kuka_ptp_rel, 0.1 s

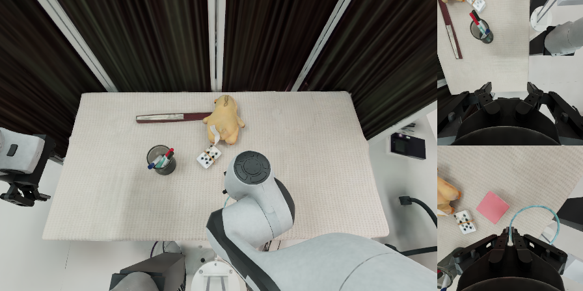R joints 19 -6 14 -159 4 154 43, 331 -41 112, 2 1 -100, -85 -53 -2, 6. L joints 11 -36 16 -150 11 113 64, 305 418 303, -4 0 -100, -100 -1 4, 85. Camera 207 16 848, 36 1 -93, 6 -100 2

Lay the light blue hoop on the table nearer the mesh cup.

R: PTP_REL {A1 0.42, A2 1.78, A3 1.13, A4 1.20, A5 -1.39, A6 0.46, A7 2.88}
R: GRIP(0.3)
